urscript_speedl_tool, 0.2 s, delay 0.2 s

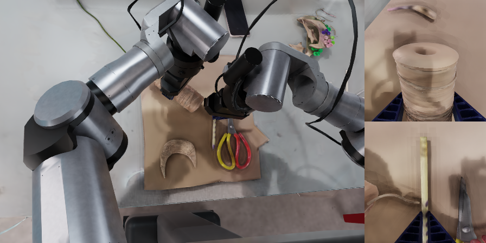R 238 671 190, -4 100 5, 100 4 -7, 8. L 118 660 261, 4 100 -3, 60 0 80, 57. Camera 700, 19 95 24, 98 -20 0

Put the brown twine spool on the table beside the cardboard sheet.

speedl(in_tool([0.004, -0.006, -0.089, 0.00, 0.00, 0.00]), a=5) # right
rq_move(255) # right
speedl(in_tool([-0.007, 0.000, -0.090, 0.00, 0.00, 0.00]), a=5) # left
rq_move(216) # left
